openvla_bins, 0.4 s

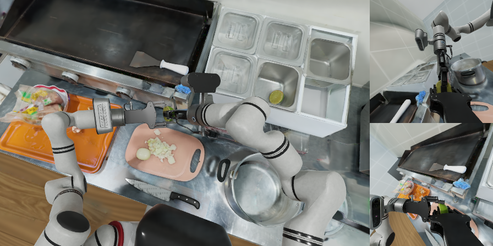R -46 -32 671, -54 -7 84, 84 -11 53, 27. L -56 -30 669, 97 -8 22, 6 99 11, 49. Camera 901, 0 -36 -93

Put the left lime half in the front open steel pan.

127 128 127 128 128 128 82 128 128 129 128 128 128 255
